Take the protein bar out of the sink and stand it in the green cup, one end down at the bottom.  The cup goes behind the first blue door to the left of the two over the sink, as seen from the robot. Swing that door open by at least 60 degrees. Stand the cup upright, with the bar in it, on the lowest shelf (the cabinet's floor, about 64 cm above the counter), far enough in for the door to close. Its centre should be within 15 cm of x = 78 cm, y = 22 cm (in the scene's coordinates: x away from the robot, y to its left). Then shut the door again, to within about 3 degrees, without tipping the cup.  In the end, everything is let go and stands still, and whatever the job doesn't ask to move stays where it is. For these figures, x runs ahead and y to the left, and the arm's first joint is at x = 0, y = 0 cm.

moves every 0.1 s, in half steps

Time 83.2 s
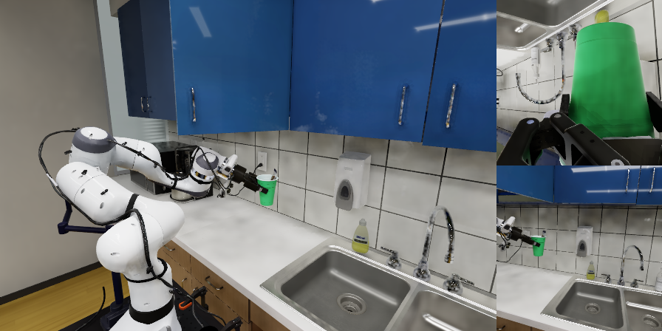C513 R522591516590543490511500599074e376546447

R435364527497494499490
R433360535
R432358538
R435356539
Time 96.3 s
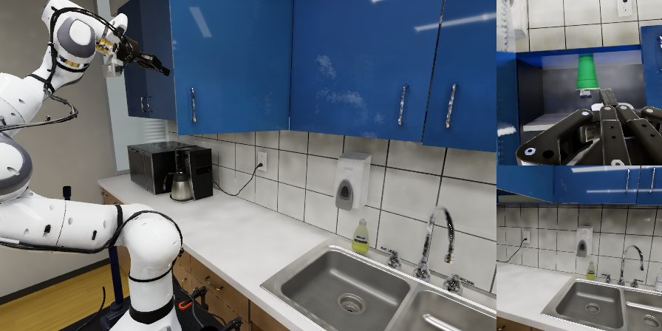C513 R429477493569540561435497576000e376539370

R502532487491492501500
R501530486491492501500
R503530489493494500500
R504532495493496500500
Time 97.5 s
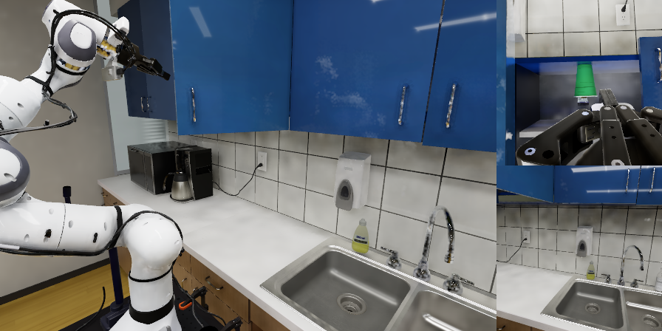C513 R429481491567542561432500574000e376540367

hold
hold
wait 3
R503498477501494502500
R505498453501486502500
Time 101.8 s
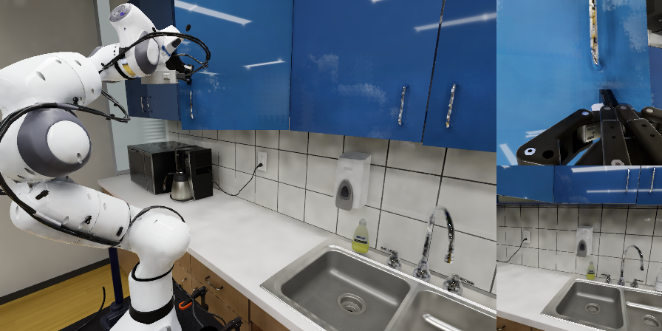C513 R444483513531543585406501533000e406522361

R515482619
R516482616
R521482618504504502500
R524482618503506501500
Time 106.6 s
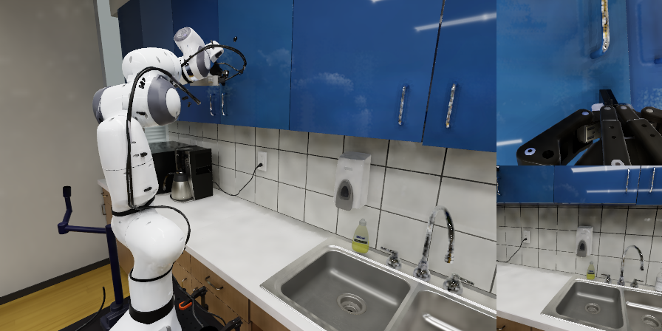C513 R470479575533541585407500537001e430505416

R473472423498500501540
R472480419497500502540
R479494433494498501540
R482502443494498501540
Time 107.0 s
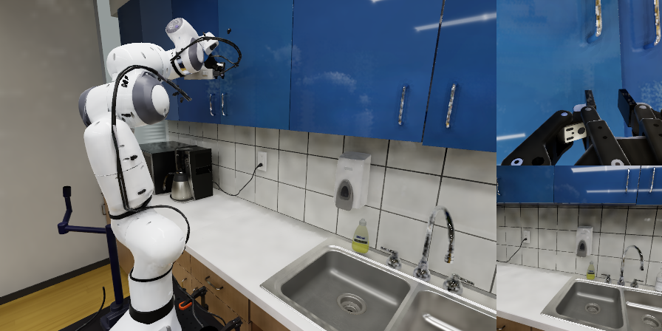C513 R467473567535539585407500538034e425504410

R486508453494498501540
R487508459492496502540
R486508462492496502539
R486508464492496502530
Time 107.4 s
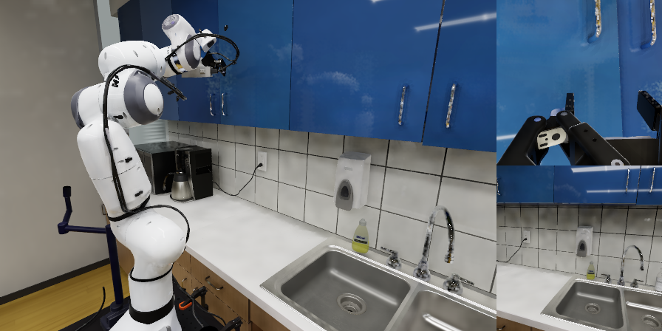C513 R465471562535540585408500538070e423504406

R488510472494496501521
R488510472495496503512
R489510474495496503500
R490508471495496503500
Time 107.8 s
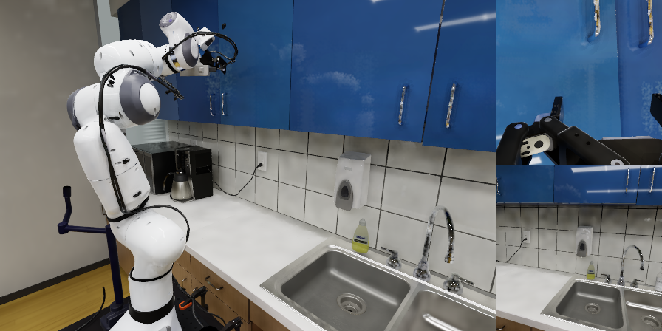C513 R465470560536539585408500539087e422505405

R491510473494494501500
R490512476492494502500
R491514482492494502500
R494514485495496503500
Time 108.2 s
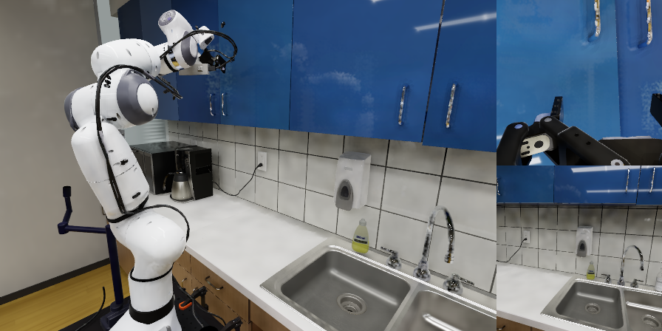C513 R464470559535540585408500539087e421505403

R493514488495496503500
R493514488495496503500
R493512488495496503500
R497508490
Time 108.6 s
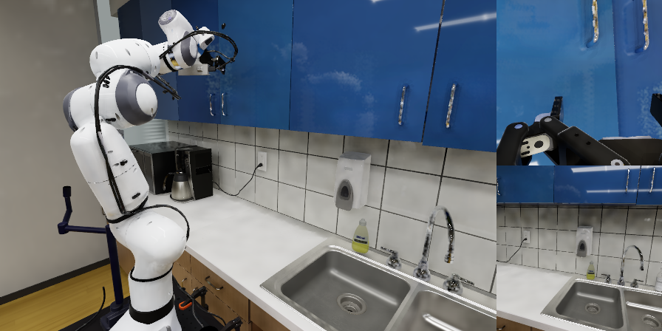C513 R463471557534542584407500537087e421505403

R499504494
hold
hold
hold
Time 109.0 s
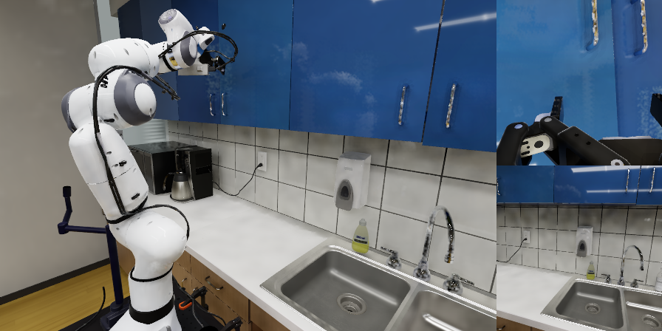C513 R463472557533542584407500537087e420505402

hold
hold
hold
hold
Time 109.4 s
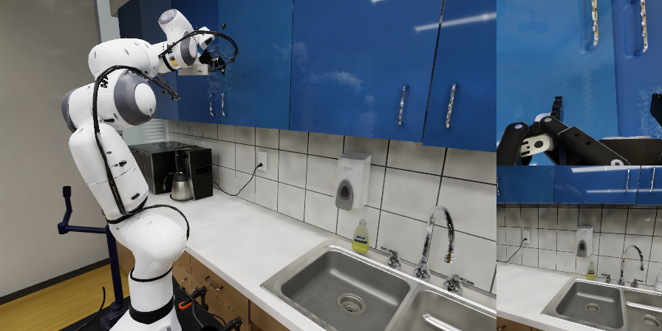C513 R463472557533543584407500537087e420505402

hold
hold
hold
hold
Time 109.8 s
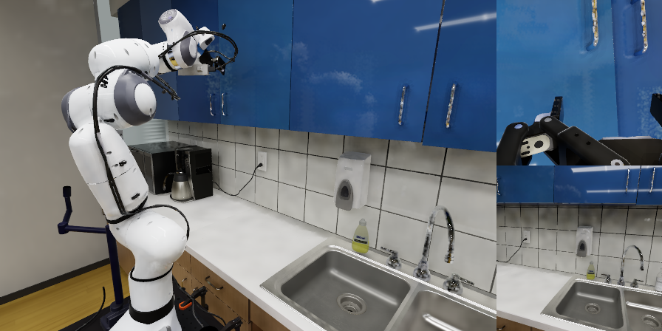C513 R463472557533543584407500537087e420505402

hold
hold
hold
hold
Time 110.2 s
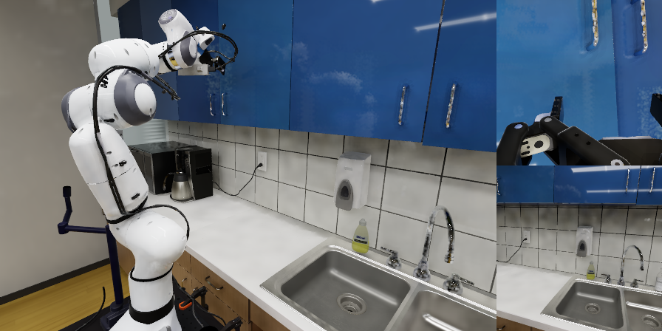C513 R463472557533543584407500537087e420505402

done
